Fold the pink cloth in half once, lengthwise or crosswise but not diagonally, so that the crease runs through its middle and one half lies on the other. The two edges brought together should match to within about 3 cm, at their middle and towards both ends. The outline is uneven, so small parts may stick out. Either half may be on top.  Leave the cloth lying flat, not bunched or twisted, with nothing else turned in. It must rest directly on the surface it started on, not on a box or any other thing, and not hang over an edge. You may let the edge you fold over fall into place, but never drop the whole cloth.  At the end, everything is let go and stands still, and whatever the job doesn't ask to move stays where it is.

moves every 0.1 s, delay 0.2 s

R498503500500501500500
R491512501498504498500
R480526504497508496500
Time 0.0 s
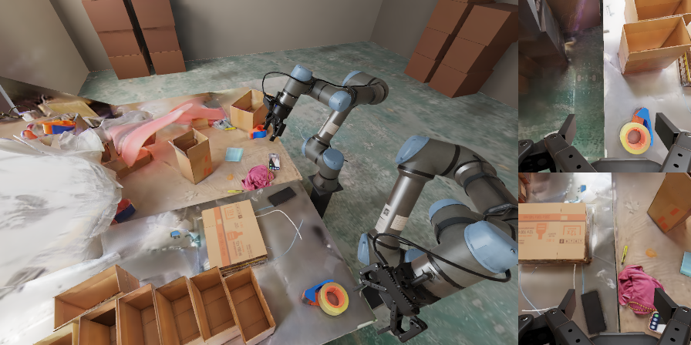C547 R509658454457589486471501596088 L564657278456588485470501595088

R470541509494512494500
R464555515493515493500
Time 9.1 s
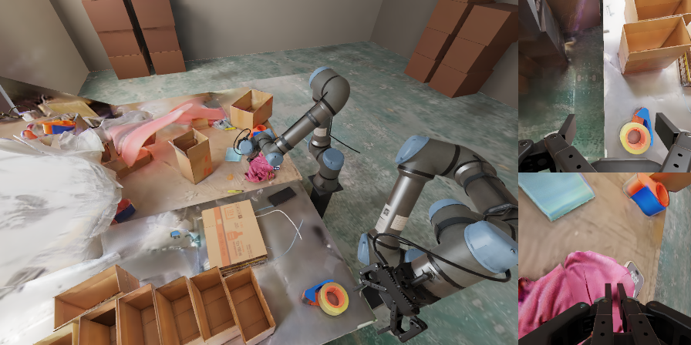C547 R496737511516574565563442551009 L564657278456588485470501595088

R456535431517488488492
R462536431516488490492
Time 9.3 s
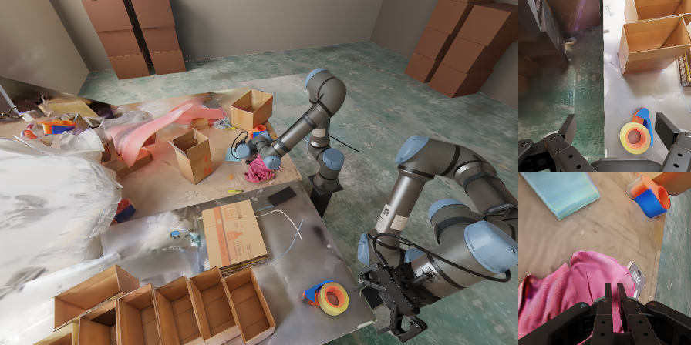C547 R492740505517571569559437550009 L564657278456588485470501595088

R475528449512490493492
R489514476506495497492
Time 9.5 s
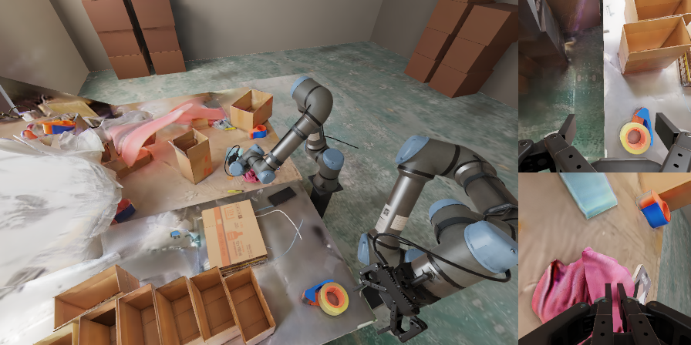C547 R484746492517561577550427547008 L564657278456588485470501595088

R497504494
hold
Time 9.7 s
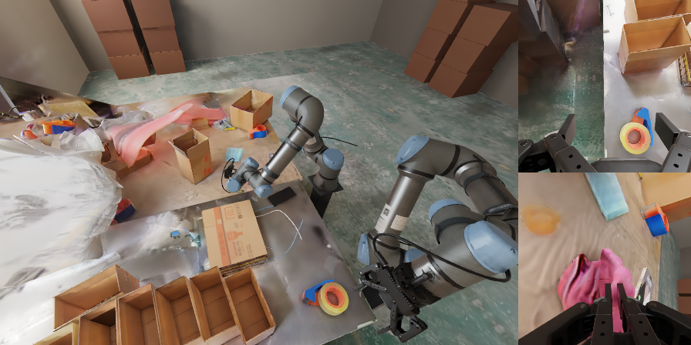C547 R480751484514555582545422545008 L564657278456588485470501595088

hold
hold
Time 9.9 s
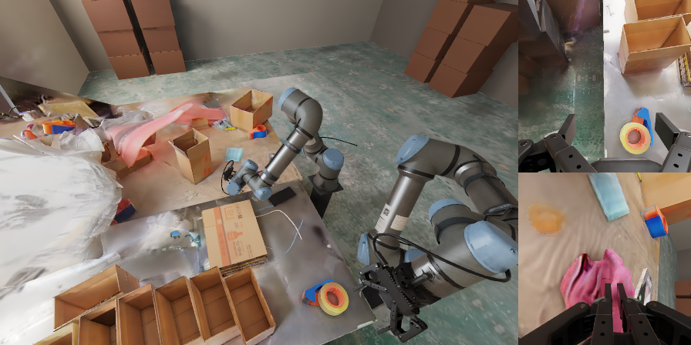C547 R480752483514554583544422544008 L564657278456588485470501595088

hold
R500499499500500500540
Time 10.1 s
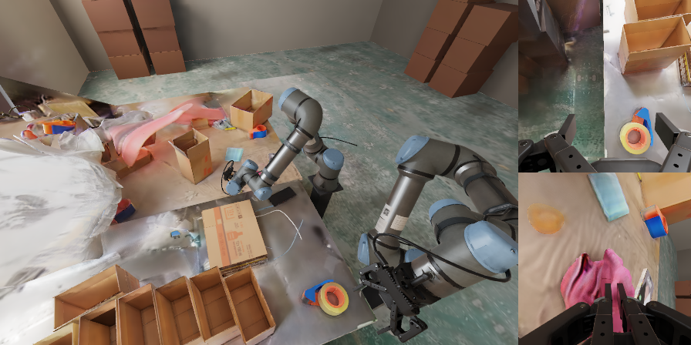C547 R480752483514554583544422544008 L564657278456588485470501595088

R500499498500500500540
R500497495500500500540
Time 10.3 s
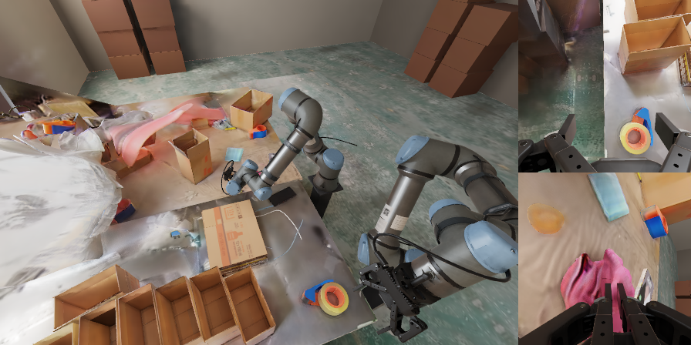C547 R479752483514554583544422544008 L564657278456588485470501595088

R499495492500500500531
R499489486497500500519
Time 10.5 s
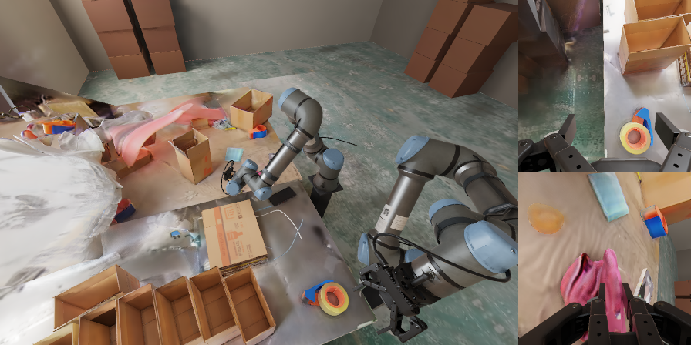C547 R479751483514554583544422544027 L564657278456588485470501595088

R500485482494499501507
R504481482487498501500
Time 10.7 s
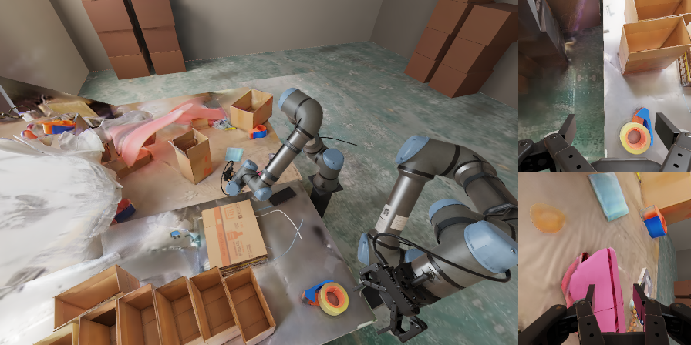C547 R479750481514554583544422544049 L564657278456588485470501595088

R508480485482497502500
R512479490479497502500
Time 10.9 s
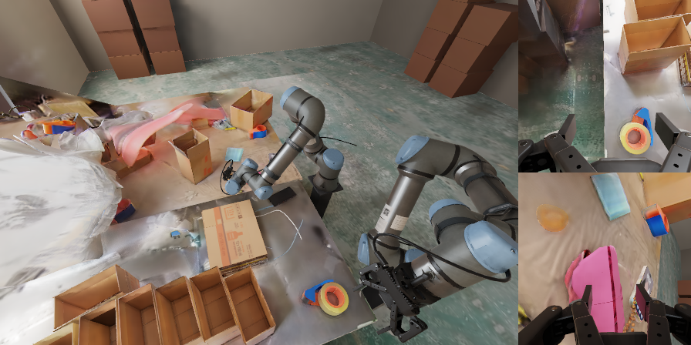C547 R479748478514558580544424548053 L564657278456588485470501595088

R515479494479497502500
R516479498479497502500
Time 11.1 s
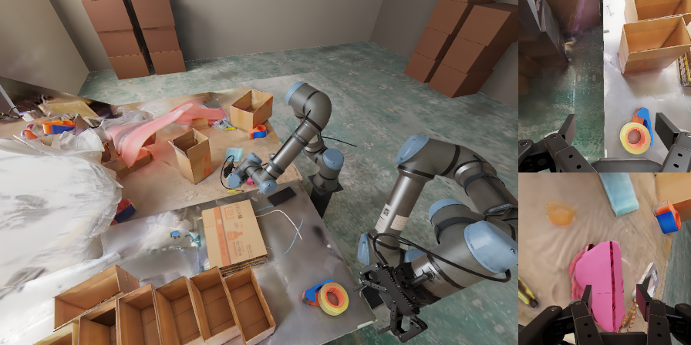C547 R481744475511568573544431558053 L564657278456588485470501595088

R516479500479497502500
R515478501479497502500
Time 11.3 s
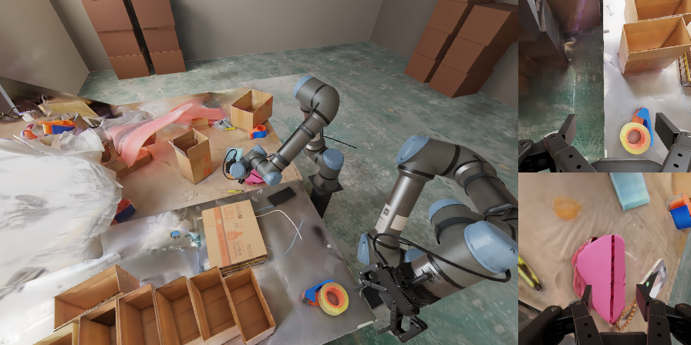C547 R484740474509577563543440567053 L564657278456588485470501595088

R515478501479496502500
R513477502479496502500
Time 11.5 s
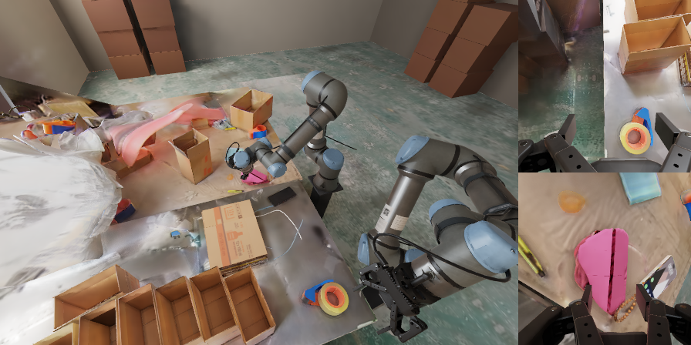C547 R486736474507585552543450575053 L564657278456588485470501595088

R512477502479496502500
R509476502479497502500
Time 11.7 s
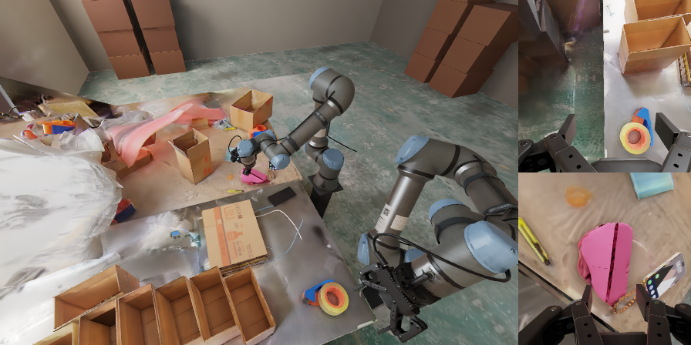C547 R489732474505591540541461582053 L564657278456588485470501595088

R508475501479497502500
R506474501479497502500
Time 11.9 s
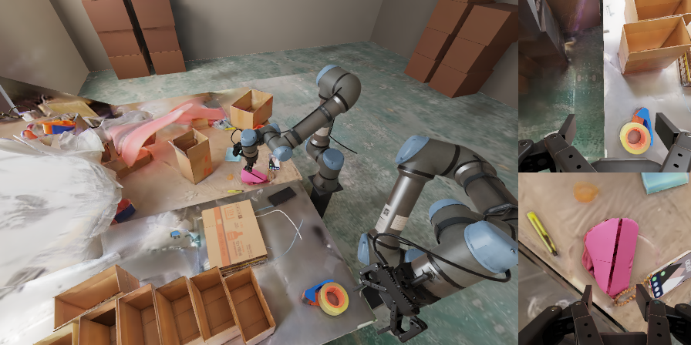C547 R491728475503596528540473588053 L564657278456588485470501595088

R504473500479497502500
R501482500487498501500
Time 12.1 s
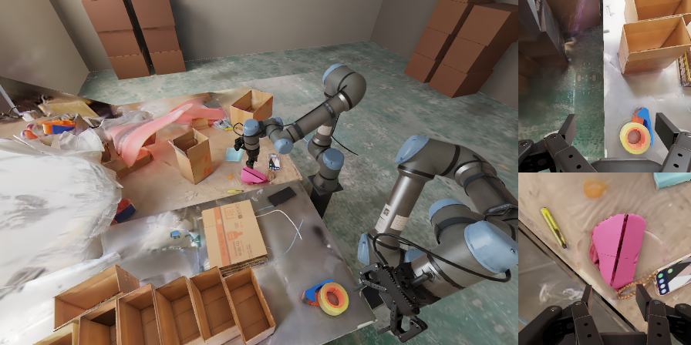C547 R492724475502599515538486591053 L564657278456588485470501595088

R500492500495499501500
hold
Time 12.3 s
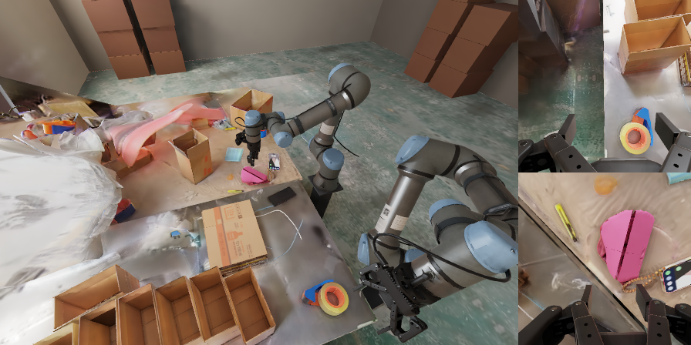C547 R493719475500600502537498593053 L564657278456588485470501595088

hold
hold
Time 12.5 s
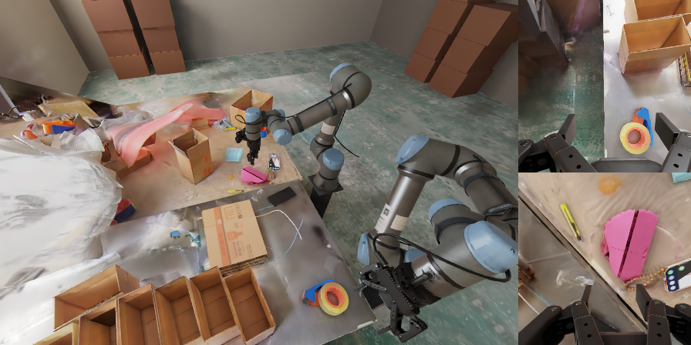C547 R493718475500600500536500593053 L564657278456588485470501595088

hold
hold
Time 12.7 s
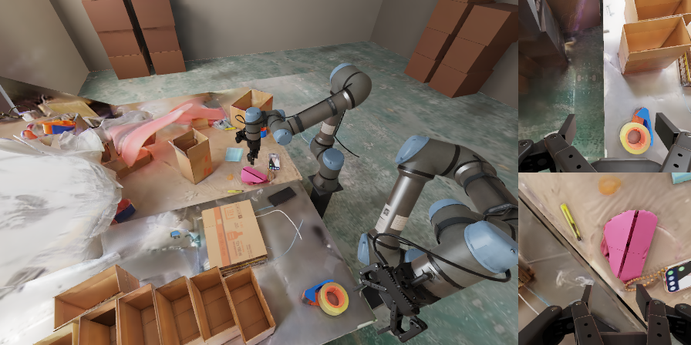C547 R493718475500600500536500593053 L564657278456588485470501595088

hold
hold
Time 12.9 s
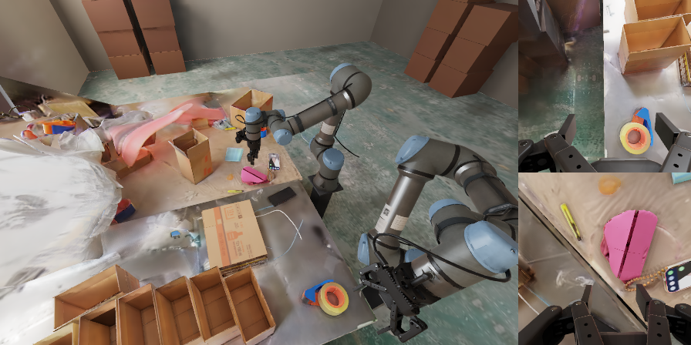C547 R493718475500600500536500593053 L564657278456588485470501595088

hold
hold
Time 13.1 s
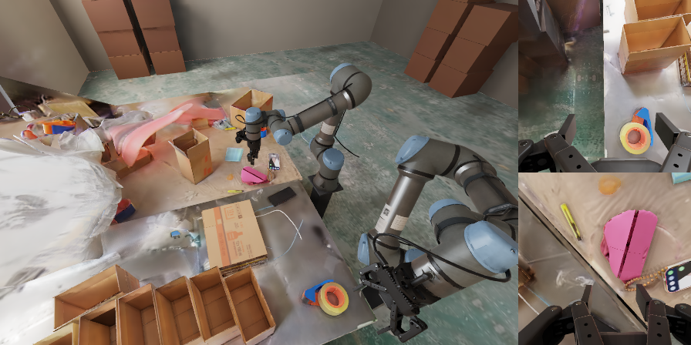C547 R493718475500600500536500593053 L564657278456588485470501595088

hold
hold
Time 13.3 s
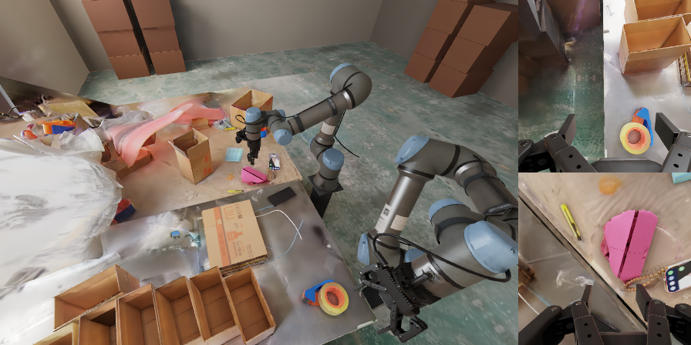C547 R493718475500600500536500593053 L564657278456588485470501595088

hold
hold
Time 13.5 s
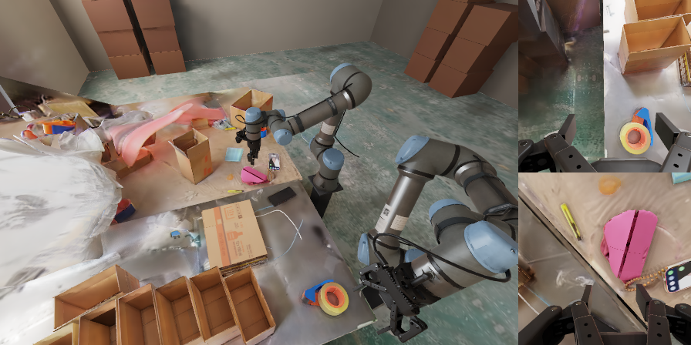C547 R493718475500600500536500593053 L564657278456588485470501595088

hold
hold
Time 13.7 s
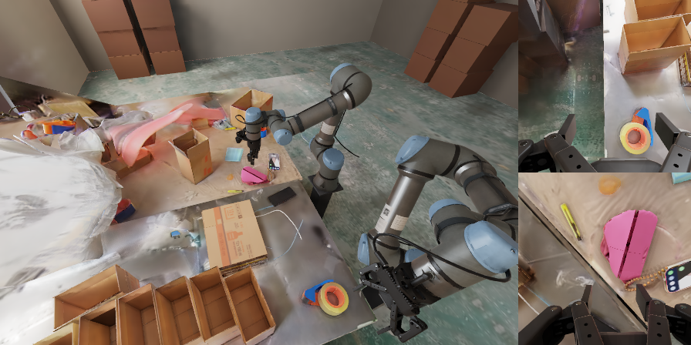C547 R493718475500600500536500593053 L564657278456588485470501595088

done
